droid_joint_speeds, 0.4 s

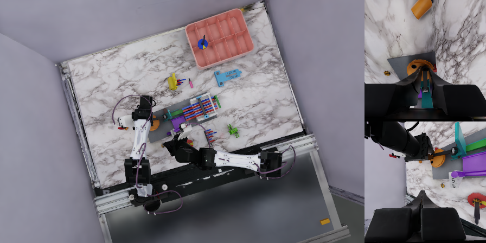R joints 69 97 69 -7 26 71, 219 131 174, 67 52 -52, 2 -72 -69, 0. L joints -19 115 87 -66 -17 -105, 356 207 50, 2 32 -95, 100 -8 0, 16. Camera 228 49 1462, 5 -1 -100, -29 -96 0

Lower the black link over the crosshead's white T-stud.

[0.00, 0.00, 0.00, 0.00, 0.00, 0.00, 1.00, 0.00, -0.03, -0.05, -0.05, 0.02, -0.18, 1.00]
